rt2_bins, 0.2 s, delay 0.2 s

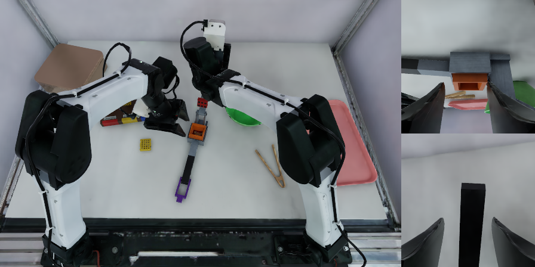R 546 -47 152, 93 -19 -31, -19 -98 4, 53. L 349 51 63, -6 -23 -97, 98 -20 -1, 51. Camera 1 4 715, 44 -2 -90, 0 -100 2

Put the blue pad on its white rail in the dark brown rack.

0 121 111 128 128 137 123 89 138 159 136 139 105 94 119
